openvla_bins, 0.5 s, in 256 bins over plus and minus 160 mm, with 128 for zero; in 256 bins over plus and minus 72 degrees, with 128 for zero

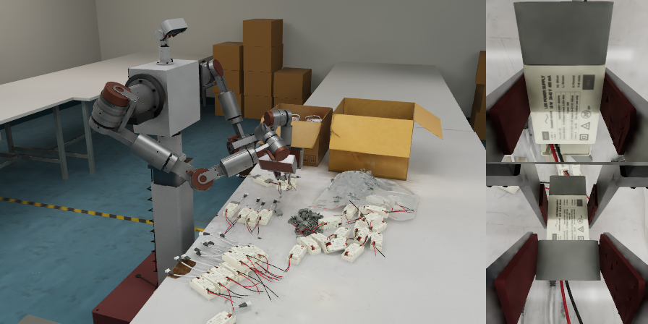R 169 61 2036, 22 51 83, 94 12 -32, 39. L 187 83 2096, -1 93 36, 94 13 -31, 39. Camera 885, 0 -94 -34

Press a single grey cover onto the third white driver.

128 141 133 128 128 128 0 128 128 128 128 128 128 0
